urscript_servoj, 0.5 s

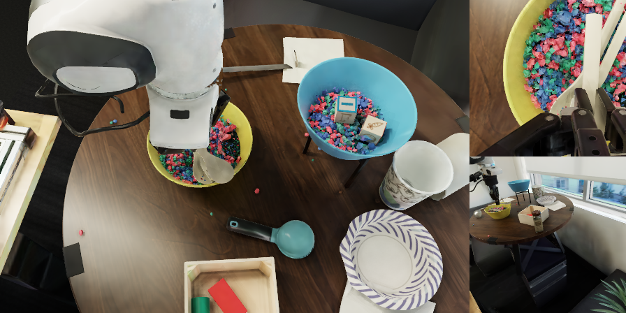R joints 7 0 11 -127 5 127 52, 490 183 102, -5 7 -100, 60 80 3, 10. Camera 606 -112 668, -8 44 -89, 98 17 0
servoj([0.1291, 0.0019, 0.1968, -2.2216, 0.0873, 2.2108, 0.9041])
rq_move(226)

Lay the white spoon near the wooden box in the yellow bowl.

servoj([0.1539, 0.0300, 0.2154, -2.1611, 0.1024, 2.1661, 1.2239])
rq_move(255)
